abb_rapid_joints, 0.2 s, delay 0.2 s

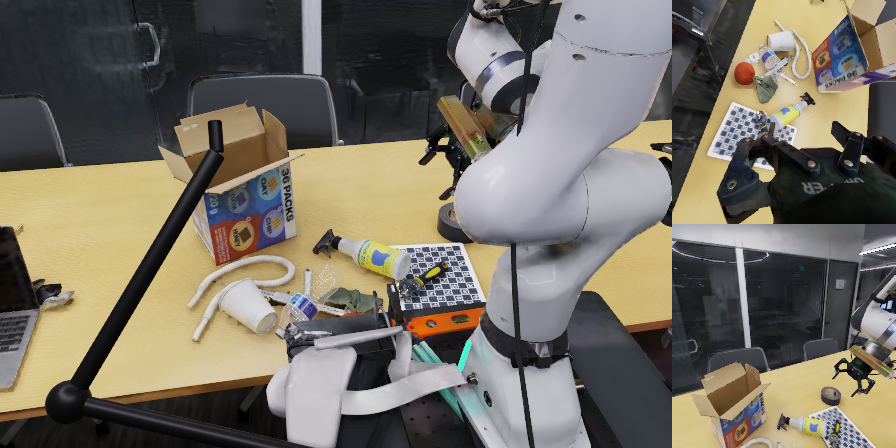R joints 2 -1 -12 -154 63 143 2, 421 18 308, 20 53 -82, 88 27 40, 88. Camera -510 338 922, 79 -11 -60, -13 -99 0
MoveAbsJ [2.1,-1.5,-11.7,-153.6,63.0,142.9,2.3], vmax, fine, tool0;
g_MoveTo 88.4;

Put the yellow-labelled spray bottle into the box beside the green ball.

MoveAbsJ [2.5,12.7,-11.1,-150.0,87.5,145.0,-1.5], vmax, fine, tool0;
